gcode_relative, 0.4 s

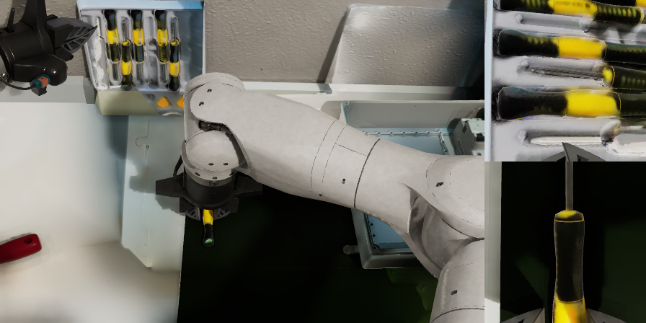R 421 -55 18, 0 0 -100, -1 -100 0, 21. L 644 116 187, 66 -67 -33, -36 10 -93, 0. Camera -5 -7 922, 50 -10 -86, -5 -99 9

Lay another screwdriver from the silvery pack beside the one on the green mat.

T1 G91 G1 X22.0 Y15.2 Z36.3 A2.9 B-11.5 C6.0 S19.7
T2 G91 G1 X0.0 Y0.0 Z0.0 A0.0 B0.0 C0.0 S0.2
